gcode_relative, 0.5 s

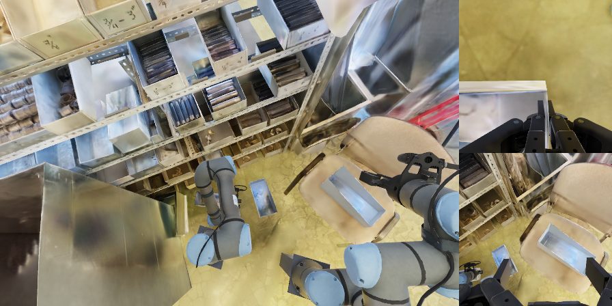R 377 -289 1094, 49 1 -87, 1 -100 0, 88. L 313 249 99, 13 7 -99, 17 -98 -5, 4. Camera 112 54 1760, 33 19 -93, 27 -96 -10

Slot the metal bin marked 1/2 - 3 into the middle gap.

T2 G91 G1 X-1.3 Y-5.7 Z9.3 A1.0 B1.2 C-1.3 S0.4
